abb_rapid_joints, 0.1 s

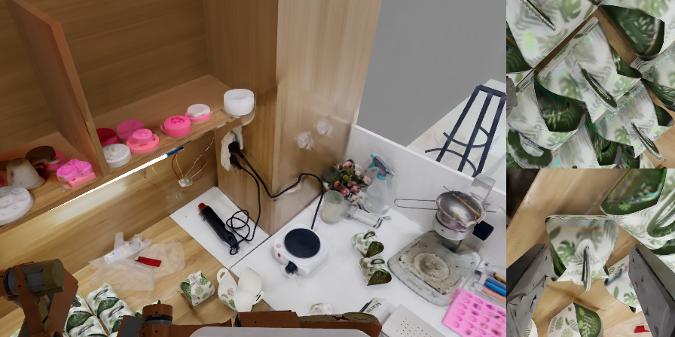R joints 5 116 -165 65 33 -93 104, 368 218 122, 22 15 -96, 9 98 17, 36. L joints 7 96 -105 -116 25 138 -77, 432 453 110, 24 2 -97, 97 -2 24, 84. Camera 5 18 944, 77 2 -64, 2 -100 0
T_ROB_R: MoveAbsJ [5.4,115.7,-164.6,65.0,32.6,-93.1,104.1], vmax, fine, tool0;
T_ROB_R: g_MoveTo 35.9;
T_ROB_L: MoveAbsJ [7.2,96.3,-105.1,-115.7,24.9,138.4,-76.7], vmax, fine, tool0;
T_ROB_L: g_MoveTo 83.6;

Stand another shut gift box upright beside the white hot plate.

T_ROB_R: MoveAbsJ [4.6,115.2,-162.3,62.5,30.6,-91.0,100.7], vmax, fine, tool0;
T_ROB_R: g_MoveTo 25.2;
